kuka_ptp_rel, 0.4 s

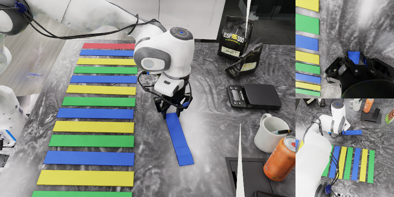R joints -14 27 0 -95 0 122 73, 656 -154 11, 0 0 -100, 100 5 0, 49. Camera 472 -766 711, 11 71 -70, 99 -14 1

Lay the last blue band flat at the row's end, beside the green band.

PTP_REL {A1 -1.50, A2 -2.38, A3 -0.70, A4 5.89, A5 0.25, A6 -8.08, A7 -5.17}
GRIP(9.6)
